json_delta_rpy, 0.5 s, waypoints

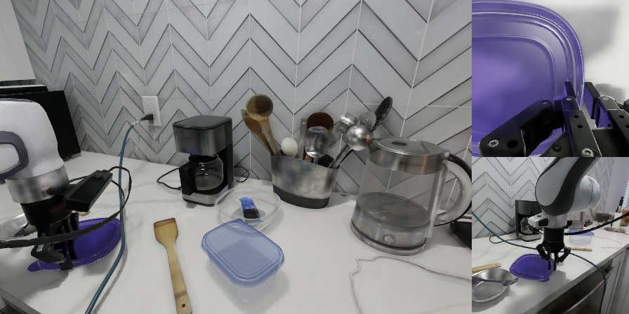R 370 104 16, -1 -3 -100, -73 -68 3, 16. Camera 242 -422 400, 78 51 -36, 53 -84 -3

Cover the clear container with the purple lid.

{"arm": {"position": {"x": -25.1, "y": -4.0, "z": 42.2}, "rotation": {"roll": 1.7, "pitch": -0.8, "yaw": 0.7}, "grip": 0.00}}
